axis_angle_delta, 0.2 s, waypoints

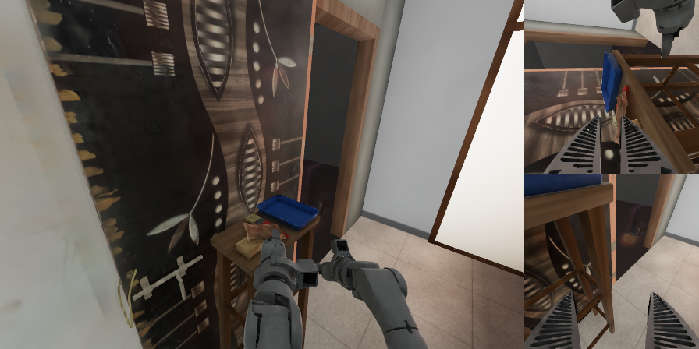R 533 -225 -378, 77 2 -64, 0 -100 -2, 119. L 428 -16 -163, 96 -6 -26, -25 6 -97, 33. Base. Camera -112 24 266, 93 0 -37, 0 -100 0

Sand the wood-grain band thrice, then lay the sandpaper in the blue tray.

right position: 0.0 0.0 0.0; gripper: 11.9
left position: 0.0 -1.3 -1.0; rotation: 0.30 0.09 0.95 7.7; gripper: 3.4
base: 0.0 0.0 0.0
